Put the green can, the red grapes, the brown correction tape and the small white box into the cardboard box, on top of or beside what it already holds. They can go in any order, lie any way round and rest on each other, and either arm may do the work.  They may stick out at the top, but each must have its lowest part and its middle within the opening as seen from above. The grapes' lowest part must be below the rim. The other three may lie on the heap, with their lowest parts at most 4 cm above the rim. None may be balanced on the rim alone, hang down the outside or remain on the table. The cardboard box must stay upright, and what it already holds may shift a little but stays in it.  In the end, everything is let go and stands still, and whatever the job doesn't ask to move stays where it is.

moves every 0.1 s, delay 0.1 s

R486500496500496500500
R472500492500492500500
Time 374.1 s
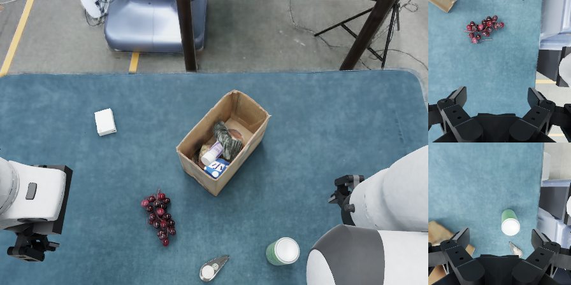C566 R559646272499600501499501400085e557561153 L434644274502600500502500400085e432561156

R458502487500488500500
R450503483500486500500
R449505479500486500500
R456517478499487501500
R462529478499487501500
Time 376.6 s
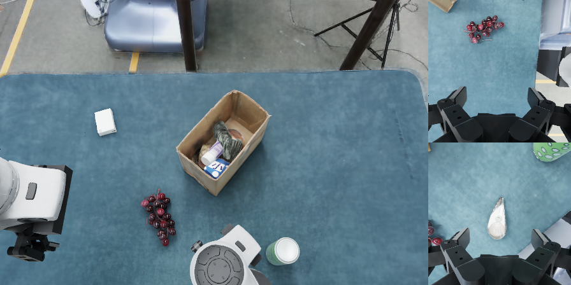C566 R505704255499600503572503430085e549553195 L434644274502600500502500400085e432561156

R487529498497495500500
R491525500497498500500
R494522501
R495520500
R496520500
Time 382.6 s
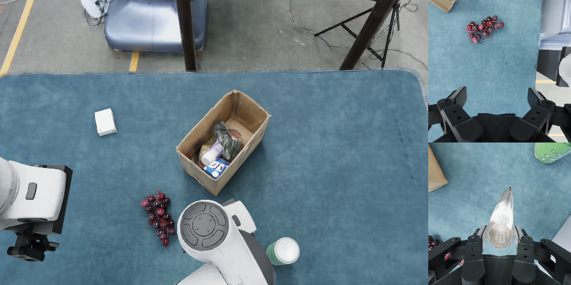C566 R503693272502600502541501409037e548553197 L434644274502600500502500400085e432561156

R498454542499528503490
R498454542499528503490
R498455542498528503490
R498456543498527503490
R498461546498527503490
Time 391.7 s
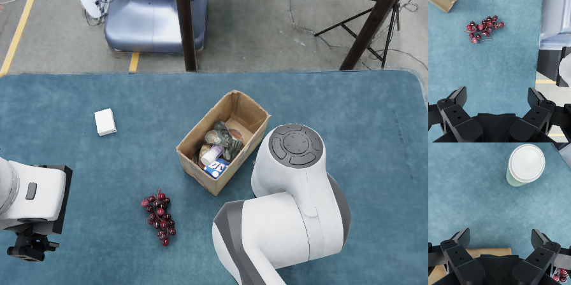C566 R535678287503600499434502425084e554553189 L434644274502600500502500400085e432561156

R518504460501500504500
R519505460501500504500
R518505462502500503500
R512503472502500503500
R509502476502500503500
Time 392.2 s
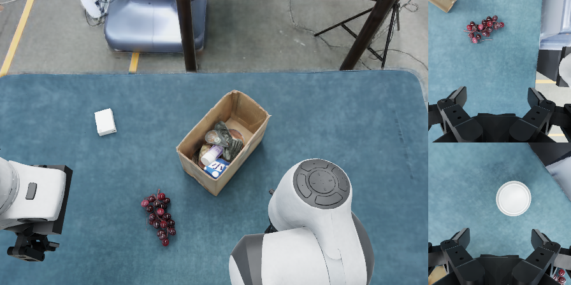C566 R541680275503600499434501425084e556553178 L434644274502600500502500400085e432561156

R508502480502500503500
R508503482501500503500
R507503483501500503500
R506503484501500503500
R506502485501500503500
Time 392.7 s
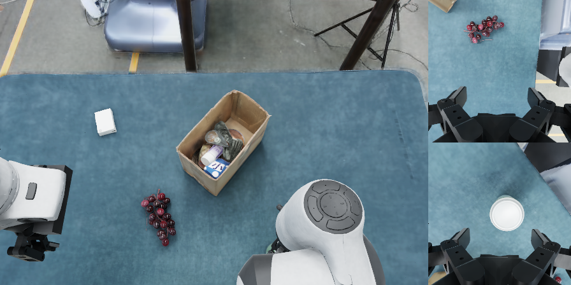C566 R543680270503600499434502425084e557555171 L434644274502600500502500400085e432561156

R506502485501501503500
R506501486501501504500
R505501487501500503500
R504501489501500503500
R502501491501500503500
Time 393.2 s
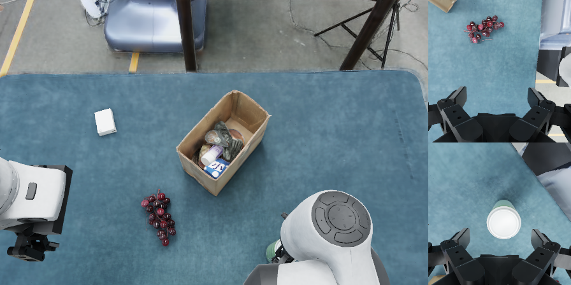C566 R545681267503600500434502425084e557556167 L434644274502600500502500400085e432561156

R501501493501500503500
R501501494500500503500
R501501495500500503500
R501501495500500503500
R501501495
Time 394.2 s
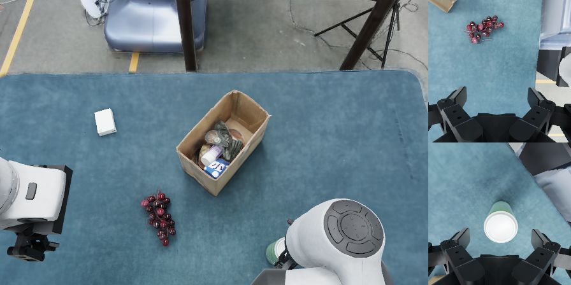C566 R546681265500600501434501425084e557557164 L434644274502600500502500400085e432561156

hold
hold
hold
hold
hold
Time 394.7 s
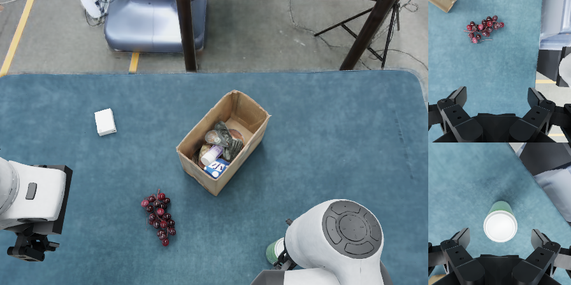C566 R546681265501600501434501425084e557557165 L434644274502600500502500400085e432561156

hold
R500509500
R500518500
R500528501
R499535502
R499539503
R498539503
R498529504
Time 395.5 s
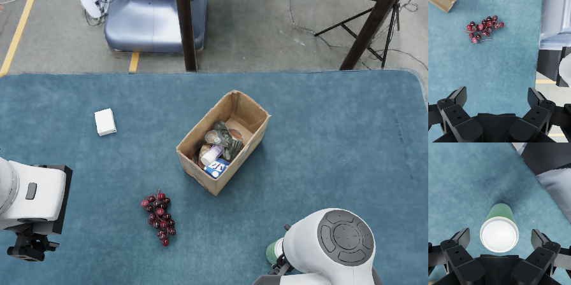C566 R546689264501600502434502425084e556555170 L434644274502600500502500400085e432561156

R498520504
R498511505
R498506506
R498503506500501501460
R498503507500500501460
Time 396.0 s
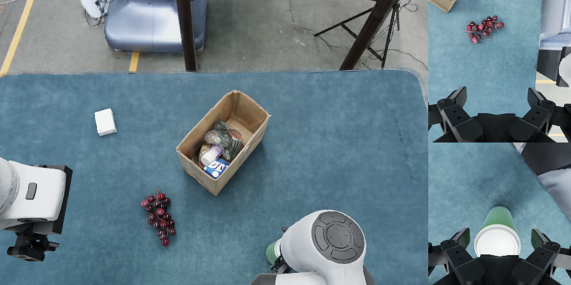C566 R546693264501600500434501425083e556554177 L434644274502600500502500400085e432561156

R498503506500500500460
R498503505500500500460
R498503503499500500460
R499503501499500500460
R499504500499500500460
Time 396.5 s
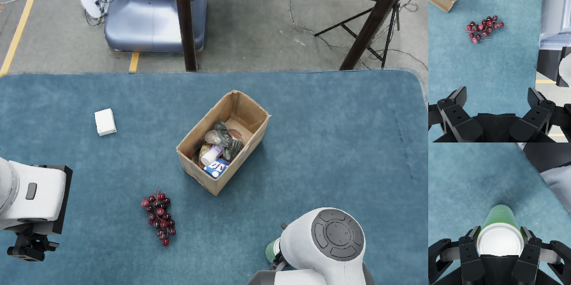C566 R546693266500600501434501425054e555553178 L434644274502600500502500400085e432561156

R500503499
R500503499
R500504499
R500503499
R499488503
R497473507
R493459525
R488446542
R486440555
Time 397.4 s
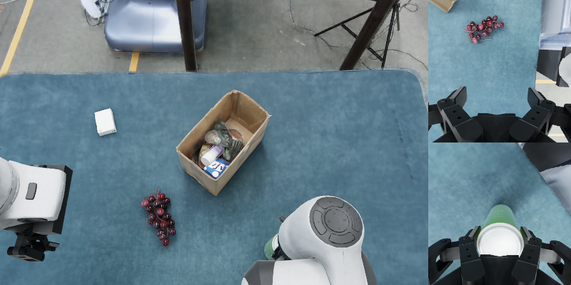C566 R544688271500600499434499425054e555553180 L434644274502600500502500400085e432561156

R485439559
R485443560
R486447560
R487450561499502498490
R489450562499502497490
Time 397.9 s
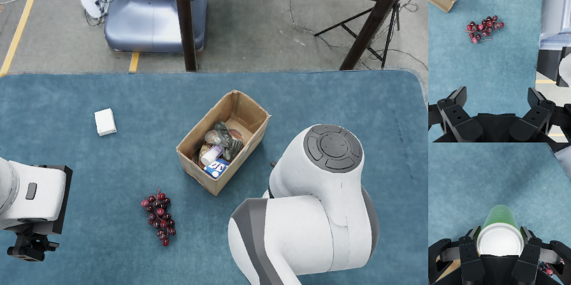C566 R536668292497600501435499424054e555553186 L434644274502600500502500400085e432561156

R490449563499502496490
R492446563499502496490
R492445563499502495490
R493443564499502495490
R495454560500502495490
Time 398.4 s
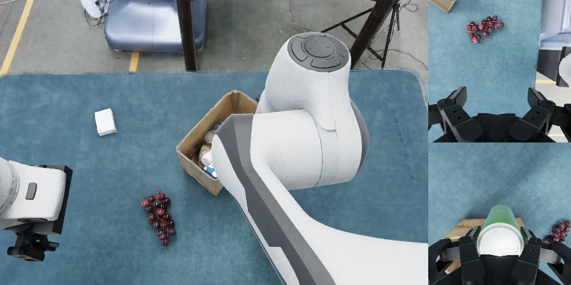C566 R528653315496600500435497424054e554554203 L434644274502600500502500400085e432561156

R496464556500502495490
R497473552500502495490
R502479536500502494490
R501485536500502494490
R501487537501502494490
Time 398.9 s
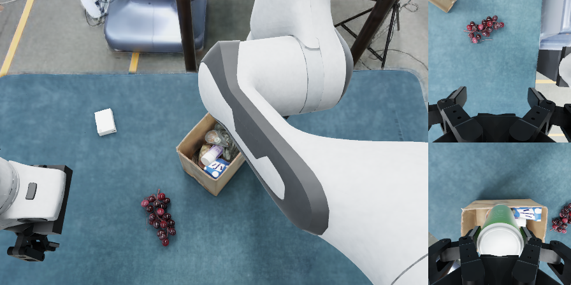C566 R523649333495600499436496424054e553558219 L434644274502600500502500400085e432561156

R499488541501503494490
R501486533501503494490
R500495531501502494490
R501503529501502494490
R503498520501502494490
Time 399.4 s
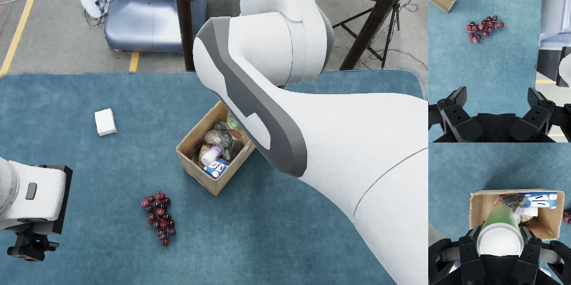C566 R520654345495600498435495424054e552564232 L434644274502600500502500400085e432561156

R505504514502502494490
R506508509503502494490
R508513505504502493490
R508517503504502493490
R509508500504502493490
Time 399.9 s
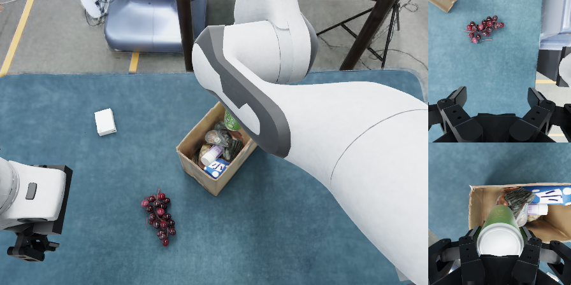C566 R519666349495600497435494424054e551569239 L434644274502600500502500400085e432561156

R509507498504502494490
R510503498504502494490
R511501498504501494490
R512499496503501493490
R512504495502501493490
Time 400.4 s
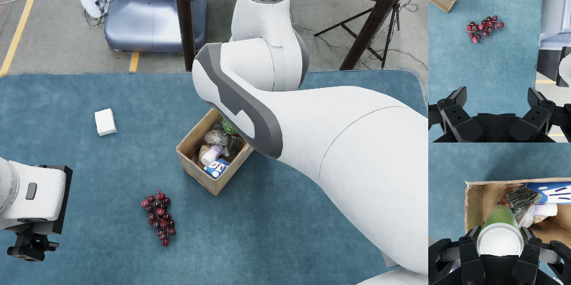C566 R518672350494600499435495424054e551571241 L434644274502600500502500400085e432561156

R513507494502501493490
R513510493501501493490
R513512493501501493490
R513515492501501493490
R513518492501501493490
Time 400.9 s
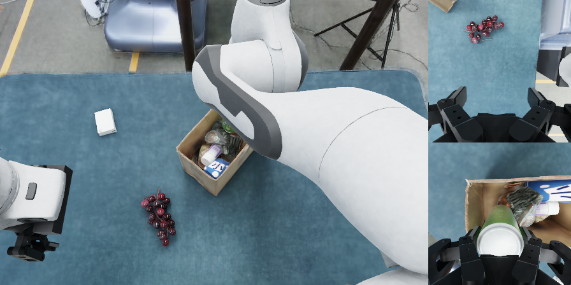C566 R518673351494600500435496424054e551571241 L434644274502600500502500400085e432561156

R513521492500501493490
R513521492500501493490
R513521492500501493490
R513521492500501493490
R513521492500501493490
R513521492500501493490
R513521492500501493490
R513521492500501493490
R513521492500501493490
R513521492500501493490
R509508495500501493490
R505495498500501493490
R509493497500501493490
R512491495500501493490
R514492494500501493490
R516493493500501493490
R516496493500501493490
R516500493500501493490
R516504493500501493490
R516507493500501493490
R516510493500501493490
R516510493500501493490
R516513493500501493490
R516516493500501493490
R516519493500501493490
R516521493500501493490
R516521493500501493490
R516521493500501493490
R516521493500501493490
R516521493500501493490
R516521493500501493490
R515521493500501493490
R515521493500501493490
R515521493500501493490
R514506494500501493490
R513492495500501493490
R516484496500501493490
R518477496500501493490
R520477496500501493490
R521476497500501493490
R519477497501501493490
R516476498502500494490
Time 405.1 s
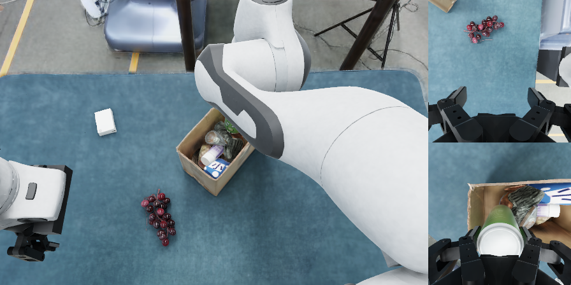C566 R520673350495600498434496425054e551571241 L434644274502600500502500400085e432561156

R513475499502500494490
R513475498502500494490
R513475498502500494490
R513475498502500494490
R511476498502500495490
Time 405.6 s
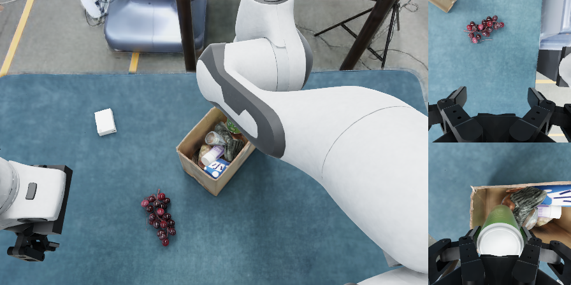C566 R522671351497600499434497425054e551570241 L434644274502600500502500400085e432561156

R507480497501501496490
R503487496
R500496497
R499503499
R500507499
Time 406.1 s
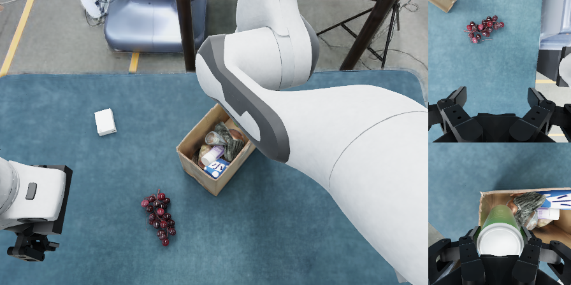C566 R523665350501600500434501425054e551568238 L434644274502600500502500400085e432561156

R501508500
R501507500
R500505502
R499503503
R499502503
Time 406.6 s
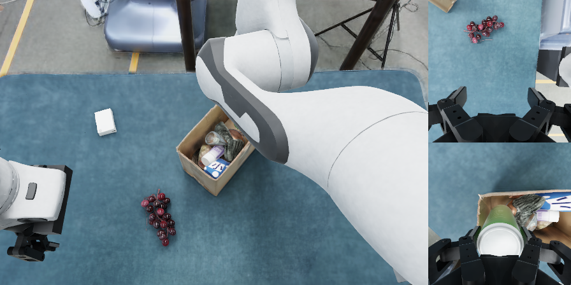C566 R524666349501600499434500425054e551568238 L434644274502600500502500400085e432561156

R499501504
R499500503
R499499502
R499499502
hold
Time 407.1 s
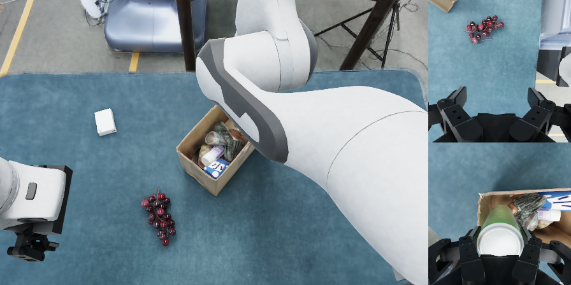C566 R524667350501600500434500425054e551569239 L434644274502600500502500400085e432561156

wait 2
R499506500
R499511500
R499517500
R500521499
R500522497
R500520496
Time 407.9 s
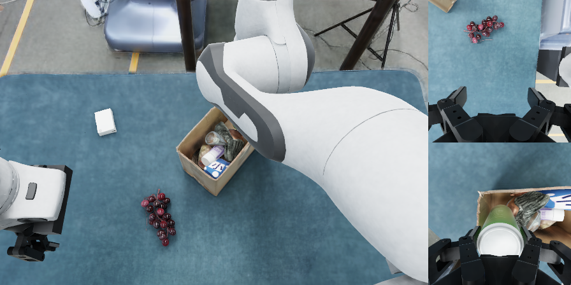C566 R523671351500600500434500425054e551570240 L434644274502600500502500400085e432561156

R501516496
R501509496
R501507496
R501507496
R501509495
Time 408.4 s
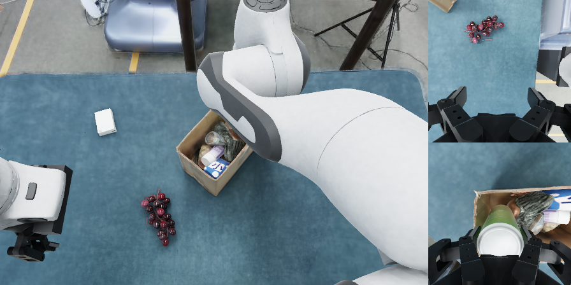C566 R523676351500600500434500425054e551571242 L434644274502600500502500400085e432561156

R502511495
R502509495
R502506496
R502503496
R502502496
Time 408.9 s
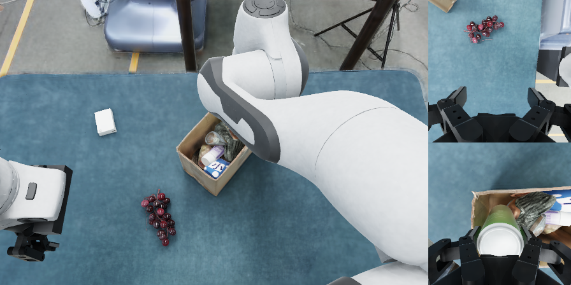C566 R523678350500600500434500425054e551572242 L434644274502600500502500400085e432561156

R502501496
R502501496
R502501496
R502501496
R502500496
R502500496
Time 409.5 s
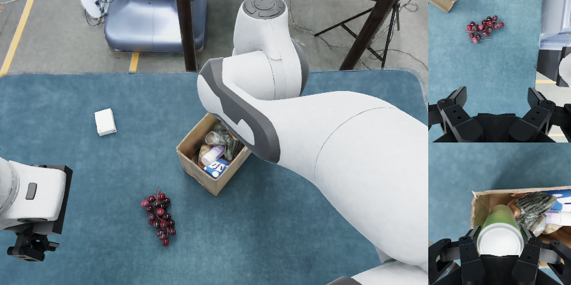C566 R523678351500600500434500425054e551572242 L434644274502600500502500400085e432561156

R502500496
R501500496
R501500496
R501500497
R501500498
hold
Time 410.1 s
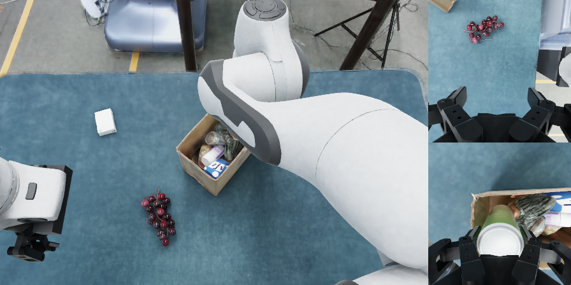C566 R524678350500600500434500425054e551571242 L434644274502600500502500400085e432561156

hold
hold
R499500500500500500531 L498508512500505500500
R499500500500500500531 L496517524500510500500
R499500500500500500531 L496517525500510500500
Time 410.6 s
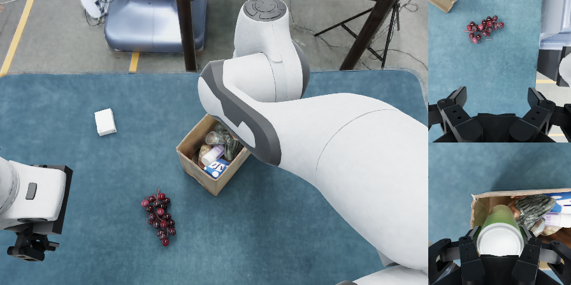C566 R524679349501600500434500425068e551571242 L433646276503600501498501400085e432559159

R499500500500500500523 L494523532499512501500
R499499501500500500511 L493526538499515501500
L492527545499517501500
R500489501 L492528549499519501500
R500479501 L492529550499519501500
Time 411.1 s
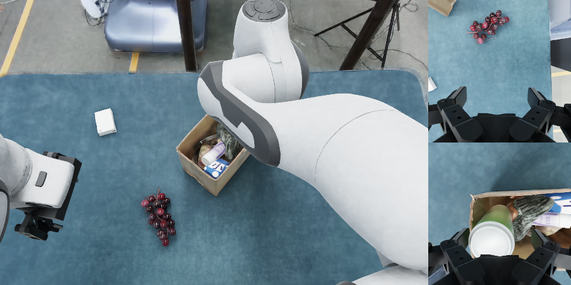C566 R524678349501600500434500425085e551570241 L431654286503600501482501402085e431556171

R500469501 L493530551499519502500
R510463501 L493530551499519502500
R519461503 L493530551499519502500
R528461504 L492529551499519502500
R537474504 L492529550499519502500
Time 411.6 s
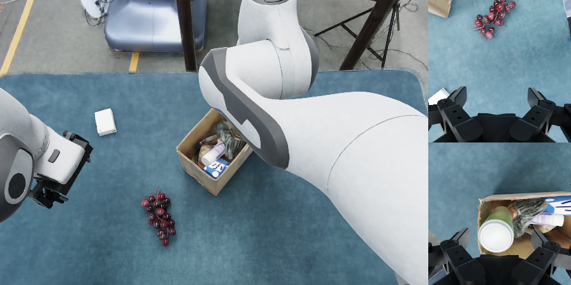C566 R528666348503600501433502426085e552567237 L428665301502600500461501408085e430553192

R543485505499498503500 L492529550500518501500
R546495504499498503500 L492529550500518501500
R532501504499498503500 L495522539500513501500
R523504502499498504500 L496522540500513500500
R516504501499497504500 L497523542500515500500
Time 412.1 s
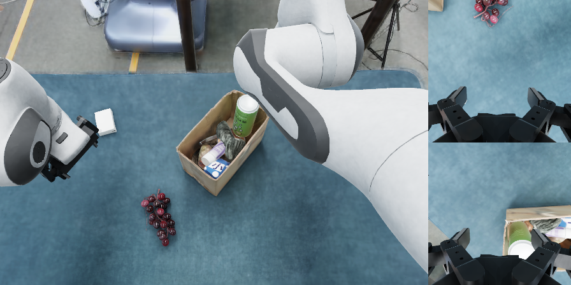C566 R545661350504600501432503427085e555565234 L425674315500600499444499417085e431555211

R516505500499497504500 L497526546501517499500
R518505500499498504500 L496529549501517499500
R521505500499498505500 L495532551500517499500
R522504501500498505500 L494533552500517499500
R521504501500498505500 L494533553500517499500
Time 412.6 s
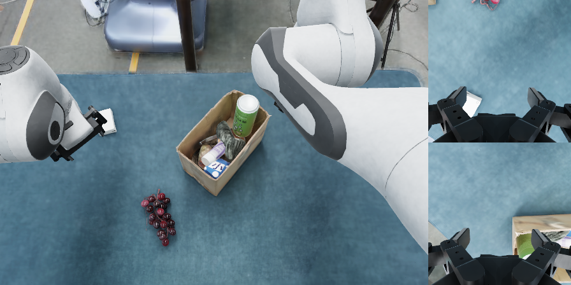C566 R554662349505600500433503426085e557565234 L423683328499600499427499431085e432560226

R520504501500498505500 L493533553501517498500
R519504502500498505500 L494533553501518498500
R518504502501498505500 L494533553501518498500
R519505502501498506500 L495532553501518498500
R519505503501498506500 L496532553501517498500
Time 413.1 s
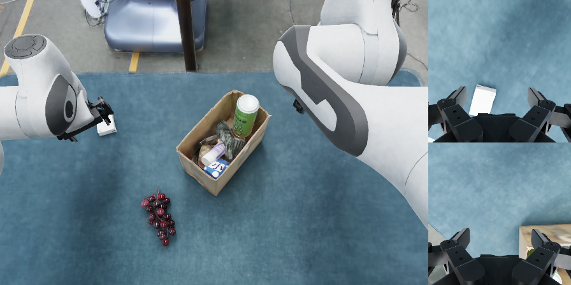C566 R564663349505600499433503426085e560565234 L420694344499600499414498450085e432570242

R517505503501498506500 L496534550501516498500
R514505504501499505500 L497535544501515498500
R509505505501499505500 L498533538500513498500
R505505505501498505500 L498528532500511498500
R503505506501498505500 L499524524501508498500
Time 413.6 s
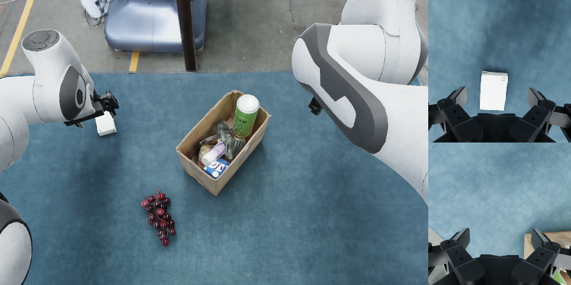C566 R571663348505600499433503426085e561565234 L418705356499600499406499465085e430581254

R503505506501498505500 L500520518501505498500
R503505506501498506500 L500517513501503499500
R503506506501498506500 L501515511
R502506507501498506500 L501513510
R502506507501498505500 L501513510
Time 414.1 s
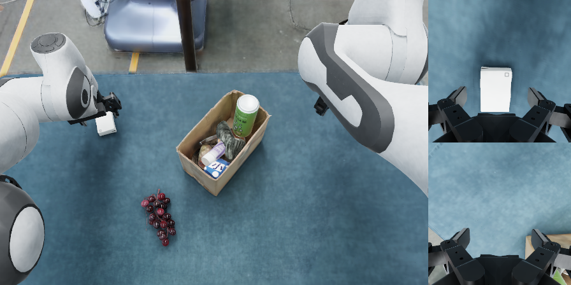C566 R574663348505600499433502426085e562565234 L418711359499600499405499468085e429587258

R501506507501498505500 L500513510
R500506507502498505500 L500513510
R499506507502498505500 L500511509
R498506508502498505500 L500508509
R497506507501498505500 L500505509
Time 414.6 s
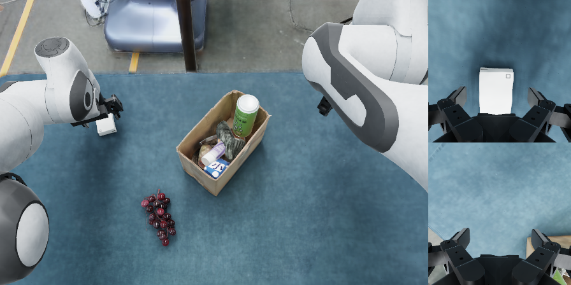C566 R575663348505600499433503426085e562566234 L418714359499600499405499468085e429589260

R497506507501499505500 L501503509
R498506507501499504500 L501503508
R499505507501499503500 L501503508
R499504505 L500503507
R498502504 L500503505
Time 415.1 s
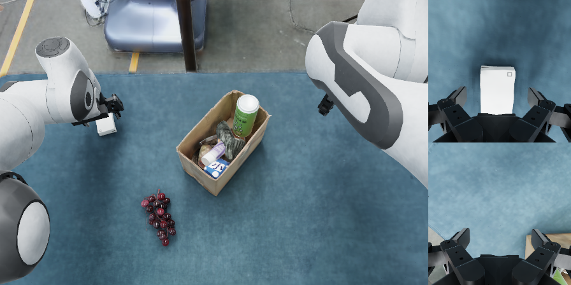C566 R575665349501600500434501425085e563566235 L418714361500600500405500469085e429590260

R498499503 L500502503
R498497503
R499497503
R500498502
hold
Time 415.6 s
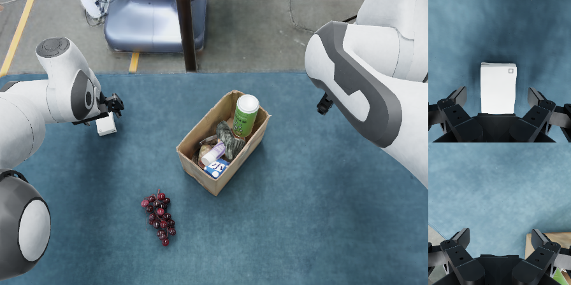C566 R574664350500600501434501425085e563566235 L418715362500600500405500470085e428591261

hold
hold
hold
hold
hold
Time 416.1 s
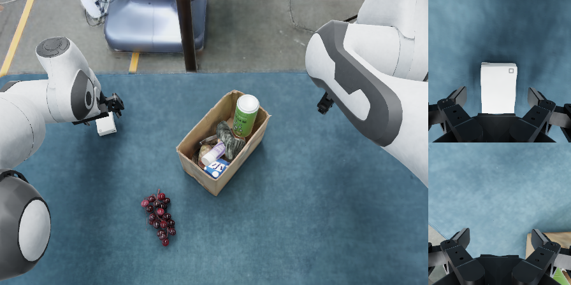C566 R574665350500600500434501425085e563566236 L418715362500600500405500470085e428591261

hold
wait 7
L499505499
L499511499
L499511499
L499511500
